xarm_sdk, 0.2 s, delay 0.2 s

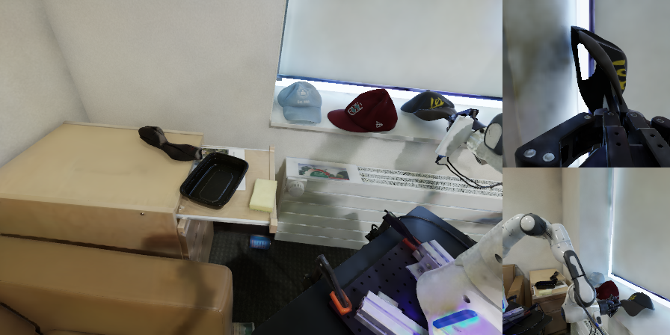R 332 -676 126, 79 -61 -8, 3 -10 99, 1. Camera 81 410 506, 62 -46 -64, -55 -83 7
arm.set_servo_cartesian([332.4, -676.0, 125.8, 94.6, -3.5, 51.8])
arm.set_gripper_position(10)

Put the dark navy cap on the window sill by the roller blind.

arm.set_servo_cartesian([328.0, -677.7, 102.3, 97.1, -3.9, 50.1])
arm.set_gripper_position(4)
